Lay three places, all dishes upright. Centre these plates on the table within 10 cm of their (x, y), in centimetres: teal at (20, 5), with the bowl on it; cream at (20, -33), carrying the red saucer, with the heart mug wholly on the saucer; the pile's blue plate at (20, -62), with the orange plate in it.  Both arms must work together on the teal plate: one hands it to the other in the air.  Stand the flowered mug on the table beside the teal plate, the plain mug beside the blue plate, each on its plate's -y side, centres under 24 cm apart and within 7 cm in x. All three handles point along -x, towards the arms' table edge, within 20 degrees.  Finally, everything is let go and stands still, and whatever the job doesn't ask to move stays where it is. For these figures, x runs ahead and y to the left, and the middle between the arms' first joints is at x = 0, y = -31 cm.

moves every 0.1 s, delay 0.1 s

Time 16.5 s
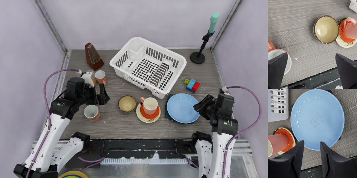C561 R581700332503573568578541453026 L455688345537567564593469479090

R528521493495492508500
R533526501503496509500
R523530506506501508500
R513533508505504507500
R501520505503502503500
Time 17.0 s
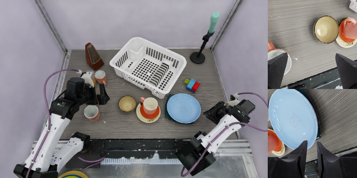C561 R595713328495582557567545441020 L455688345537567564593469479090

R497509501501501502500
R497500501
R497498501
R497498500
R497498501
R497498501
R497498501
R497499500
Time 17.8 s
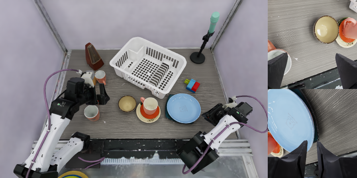C561 R595717328494582557566546440020 L455688345537567564593469479090

R497499500
R497500500
R497500500
R498500500
hold
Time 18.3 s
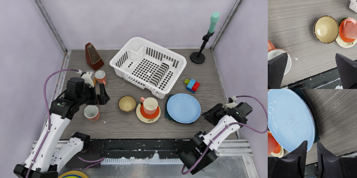C561 R594717328494581558566547441020 L455688345537567564593469479090

hold
hold
hold
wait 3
R504507506501502497500
R509515511502505494500
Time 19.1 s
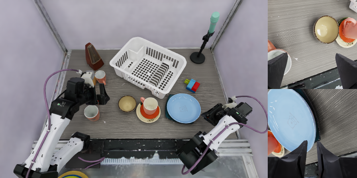C561 R594717328493581558565548441020 L455688345537567564593469479090

R506521513502504494500
R506522513502504493500
R506519513502504494500
R506517512502504494500
R505514510501503495500
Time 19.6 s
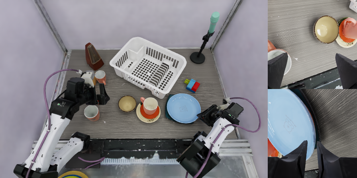C561 R591725330493581558565548441020 L455688345537567564593469479090

R504512509501502495500
R503508505500500496500
R502505501499499497500
R505502500500500497494
R505501501500500497494
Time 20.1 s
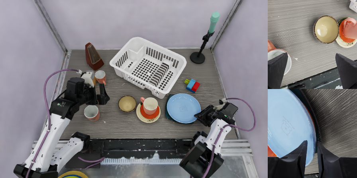C561 R588729331492581558565548441019 L455688345537567564593469479090

R505501501500500496495
R505501501500500497500
R506501501500500496500
R505501501500500497500
R505501501500500497486
R505501501500500497486
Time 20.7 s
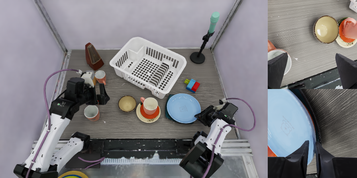C561 R589729331492582557565548441010 L455688345537567564593469479090

R504500502501500498493
R503498503502500498495
R503498503
R503499503501500498496
R498493498498500501496
R494487493496500503496
R494476493497500503496
R495465494497500503496
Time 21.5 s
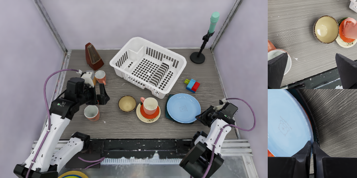C561 R589729330493583556566546440005 L455688345537567564593469479090

R498466502501500501496
R501470510506500500496
R500478511507500501496
R497482509506500502496
R497482510506500503496
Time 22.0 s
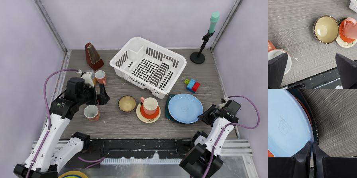C561 R591725329496585552567541438005 L455688345537567564593469479090

R497482510506500503496
R497482510506500503496
R496481510507500503496
R496483509506500503496
R494487507505500504496
R493493504504500505496
R493497502502500504496
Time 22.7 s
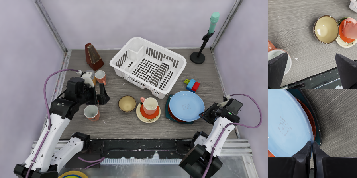C561 R591721331497583556567543440005 L455688345537567564593469479090

R495499501501499503496
R497500501
hold
hold
hold
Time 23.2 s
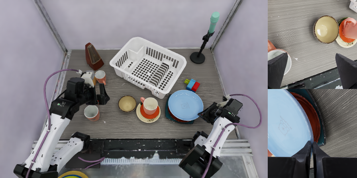C561 R590720331494582557566546441005 L455688345537567564593469479090

hold
R504499491499507502496
R508497482498513505496
R520494474500524506496
R531492471501530504496
R541494470503530500496
R545497470504528497496
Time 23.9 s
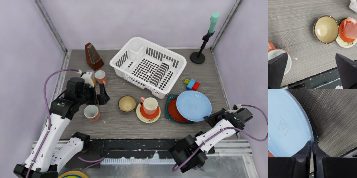C561 R598718324508581557543549424005 L455688345537567564593469479090

R544506468504523495496
R542513467502520495496
R537520469501515495496
R531527471501513496496
R519533478501509498496
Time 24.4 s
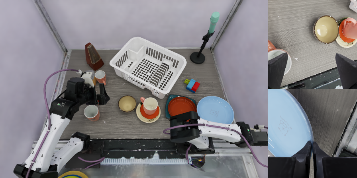C561 R617720310534579551513550414005 L455688345537567564593469479090

R510536483501507500496
R501533493501503502496
R496529498
R492526502501500502496
R490524503501500503496
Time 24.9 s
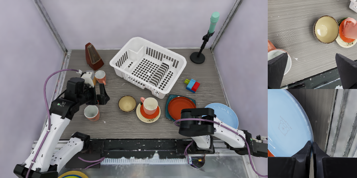C561 R622730304538580548504550413005 L455688345537567564593469479090

R488522503502500504496
R488520503502500505496
R484517504502500506496
R481513505502500507496
R482511505502500507496
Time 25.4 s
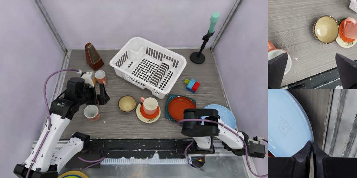C561 R622735304537580548504550413005 L455688345537567564593469479090

R483510505502500507496
R483510504502500507520
R483510504502500506520
R483511503501500506517
R483513500499500507500
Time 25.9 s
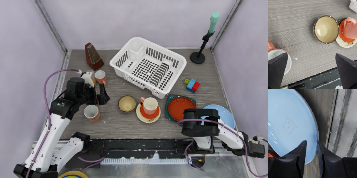C561 R621734305537578550504553415023 L455688345537567564593469479090

R484513499498500507500
R486511498497500506500
R490509496497500505500
R494506495496500503500
R497504495496500501500
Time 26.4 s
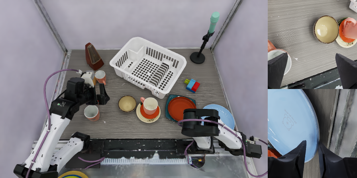C561 R618736307533579552502555416024 L455688345537567564593469479090

R499504495496500500500
R500503496
R501501497
R502500498
R502499499
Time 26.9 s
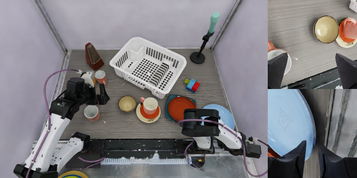C561 R617737305532581550500552415024 L455688345537567564593469479090

R502499500
R502499500
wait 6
R492490500502498503500
R483481500503497507500
R478470501504499511500
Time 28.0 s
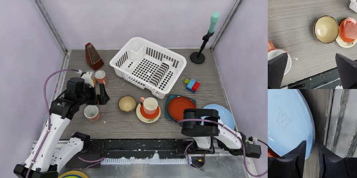C561 R616737305531581549500552414024 L455688345537567564593469479090

R479461503503501513500
R468454516502502519500
R456451527501503526500
R451454534496497527500
R450460534492493527500
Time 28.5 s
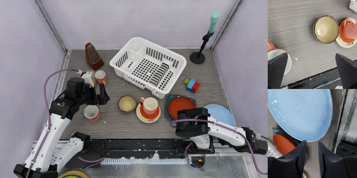C561 R611725307523583550497552415024 L455688345537567564593469479090

R459477530486485518500
R469491527483479509500
R470508526488478498500
R471517526495481490500
R475523521504488487500
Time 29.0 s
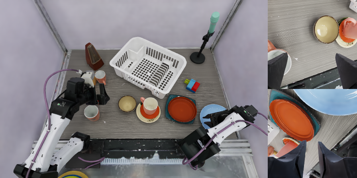C561 R592717322491591540524541412024 L455688345537567564593469479090

R477526514508494490500
R486519504504499496500
R490511498500498500500
R495505498
R498504498
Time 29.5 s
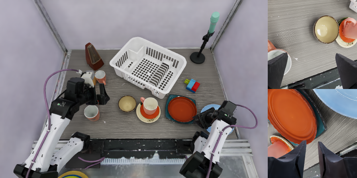C561 R583723325494589545540543419024 L455688345537567564593469479090

R498504498
R498503498
R498503498
R498503498
R498503498
R499503498
R500502499
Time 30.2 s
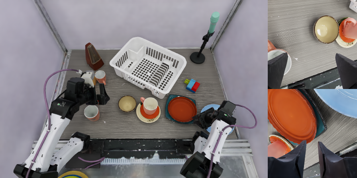C561 R583724325493590544540543419024 L455688345537567564593469479090

hold
hold
hold
hold
R506510510501504496500
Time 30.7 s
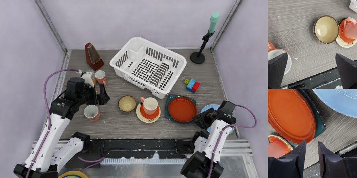C561 R583724325492590543540542419024 L455688345537567564593469479090

R513520520502508493500
R509526522502506494500
R505524521503505496500
R503517518504503498500
R500514514504501499500
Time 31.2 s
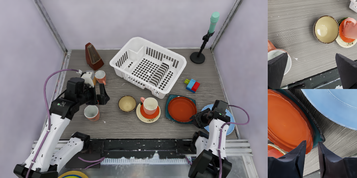C561 R582733327495591540539539417024 L455688345537567564593469479090

R499508507502500500500
R497505500500498500500
R498503496499498500490
R498503495498499500490
R498502496498499500493
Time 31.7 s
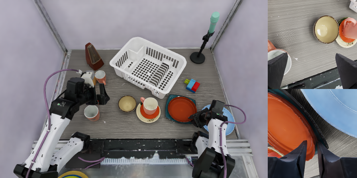C561 R581736329494591541539540417018 L455688345537567564593469479090

R499501497
R500501497
R500501497
R500500498499500500486
R500500498500500500486
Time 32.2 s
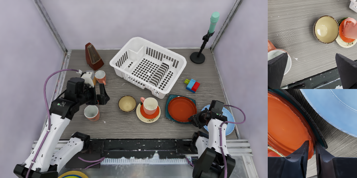C561 R581736329494591541540540417014 L455688345537567564593469479090

R500500499500500500493
hold
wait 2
R497494493497500502497
R494488486494500503497
R494477487494499503497
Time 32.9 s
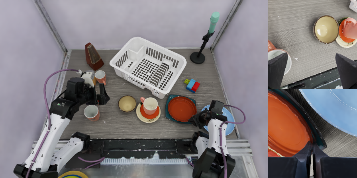C561 R580736328493592539540539417003 L455688345537567564593469479090

R497466493496500502497
R503468506502500499497
R508475516507500497497
R507486514506500497497
R506490512506500498497
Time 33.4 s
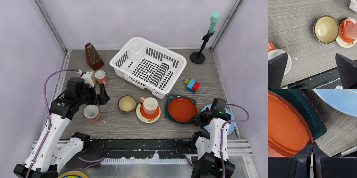C561 R579730325492593536540536416003 L455688345537567564593469479090

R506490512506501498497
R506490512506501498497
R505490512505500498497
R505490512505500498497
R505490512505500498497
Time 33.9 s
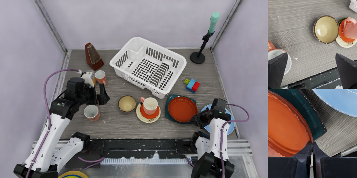C561 R579729325492593536540536416003 L455688345537567564593469479090

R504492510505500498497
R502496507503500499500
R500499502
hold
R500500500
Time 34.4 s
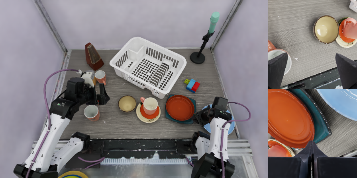C561 R581727328494591540541539418000 L455688345537567564593469479090

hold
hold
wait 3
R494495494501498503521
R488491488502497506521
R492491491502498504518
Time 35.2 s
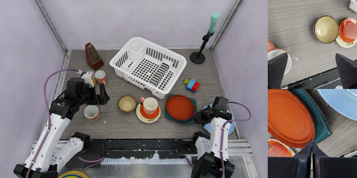C561 R581727328493591541540540418011 L455688345537567564593469479090

R498495495502500501500
R499499497
R499502497
R499502497
R499502497
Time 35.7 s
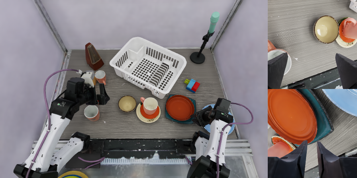C561 R581724328493589544540543419020 L455688345537567564593469479090

R499502497
R498502497
R498502497
R498502497
R498502497
R498502497
R499502497
R499501498
R499501499
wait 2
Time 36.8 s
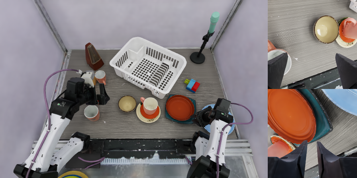C561 R580724327492590544540543419020 L455688345537567564593469479090

hold
R503508508503503498500
R505515518506505497500
R504523519506505497500
R502526518505504497500
R502522516504504498500
R502520515502503498500
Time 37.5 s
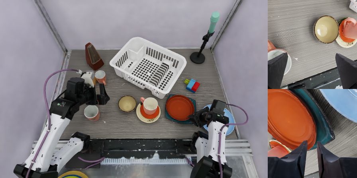C561 R579731330493588546539545420020 L455688345537567564593469479090

R502516512501502498500
R501515510
R500511503500501499500
R499509498498500500500
R500506498498501500494
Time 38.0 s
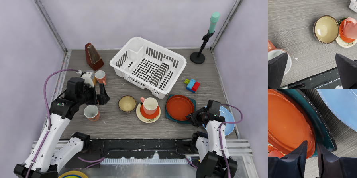C561 R578736331492589545540545420020 L455688345537567564593469479090

R501505498498501500494
R501505499499501499495
R501504499
R501504499
R501504499
R501504499499501499485
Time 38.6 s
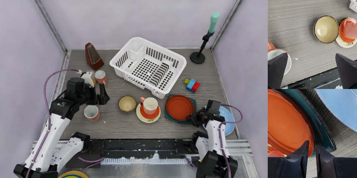C561 R577737331491589544540544419014 L455688345537567564593469479090

R501503500500501499485
R502501502500501499493
R501500502
hold
hold
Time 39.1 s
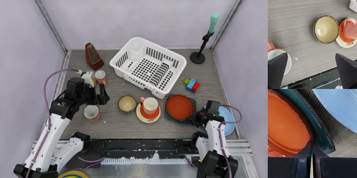C561 R577738331492590544539543419003 L455688345537567564593469479090

R499495493497500501498
R496489486493500503498
R496478487494500502498
R496467490495499502498
R500467503501499500498
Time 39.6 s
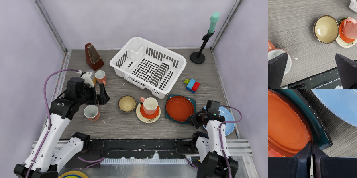C561 R577736328491592539538540416002 L455688345537567564593469479090

R503474511506499499498
R502485508505499499498
R501489505504499500498
R501490505503499500498
R501490505
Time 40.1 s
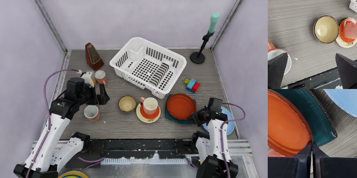C561 R577731330493591542539541417002 L455688345537567564593469479090

R500490505503499500498
R501490505
R500491504
R500492503
R499496501
R498499499
hold
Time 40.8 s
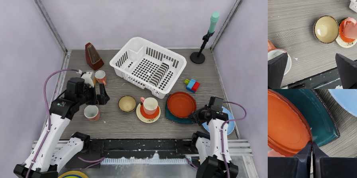C561 R578728331493590544540543419002 L455688345537567564593469479090

hold
hold
hold
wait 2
R505497492497502501498
R510493483495505502498
